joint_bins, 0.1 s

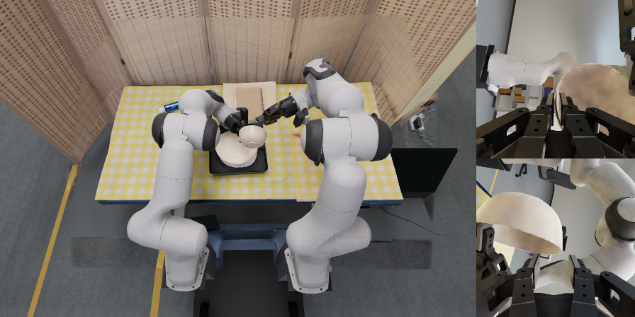R joints 6 19 -12 -116 65 70 74, 450 -44 316, -44 89 -10, -19 2 98, 34. L joints -12 52 7 -88 -60 51 5, 425 -17 207, -79 -59 17, 21 -1 98, 7. Camera -198 3 1233, 46 3 -89, 2 -100 -2

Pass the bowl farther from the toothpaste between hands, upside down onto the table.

129 127 128 126 128 129 128 103 128 128 128 128 128 128 128 0
